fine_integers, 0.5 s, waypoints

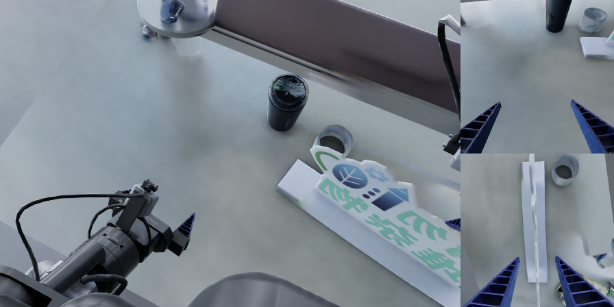R 406 -232 270, 1 26 -97, 98 -21 -5, 54. L 249 220 104, 81 -12 -58, -14 -99 0, 103. Camera 132 33 875, 32 15 -94, 43 -90 0
40629,-23213,27019,-22877,-18380,-2504,5370,24862,22008,10424,27225,-1890,14114,10340

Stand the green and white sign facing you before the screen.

40338,-20988,18423,-22854,-18381,-2415,5270,24862,22008,10424,27225,-1890,14114,10340
